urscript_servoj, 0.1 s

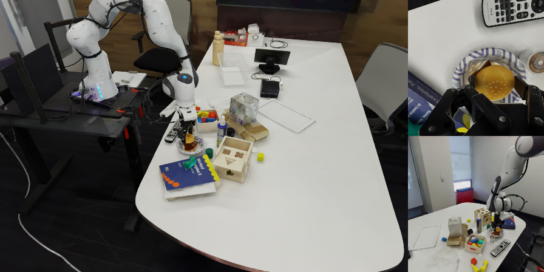R joints -5 44 -10 -122 30 163 -25, 495 -169 71, -2 3 -100, 31 95 2, 68. Camera 752 -1228 955, -12 77 -63, 99 16 0
servoj([-0.0942, 0.7758, -0.1784, -2.1360, 0.5189, 2.8382, -0.4279])
rq_move(59)

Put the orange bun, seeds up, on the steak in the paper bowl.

servoj([-0.0853, 0.8024, -0.1828, -2.1179, 0.5191, 2.8824, -0.4223])
rq_move(174)
